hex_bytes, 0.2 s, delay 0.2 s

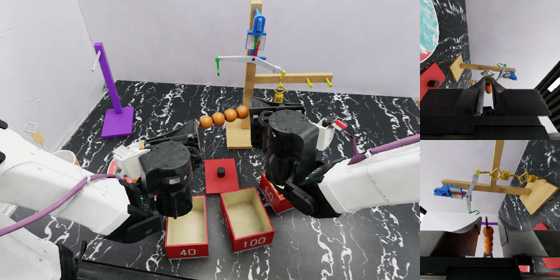R 97 355 476, 10 4 99, 13 99 -5, 42. L -51 364 429, -12 4 99, -11 -99 2, 15. Camera 552, -1 68 73, 100 2 0

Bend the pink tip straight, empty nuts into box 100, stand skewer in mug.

87180D72B7FE8117FD8838037FA803804804809FFF
